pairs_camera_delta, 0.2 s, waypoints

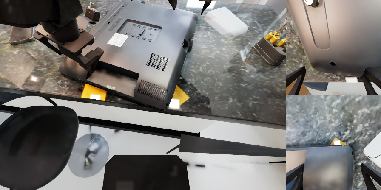R 179 -335 499, 18 32 93, 92 28 -28, 100. L -188 -98 357, -22 42 88, 86 51 -4, 100. Base. Camera 308, 0 -50 -87

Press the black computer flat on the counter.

R: position x=+18 y=+1 z=+1 rotation rx=+0.0 ry=+1.4 rz=+1.5 grip=-1 | L: position x=-8 y=-7 z=+1 rotation rx=+1.3 ry=-0.9 rz=-1.0 grip=-1 | base forward=+0 left=+0 turn_left=+0.1
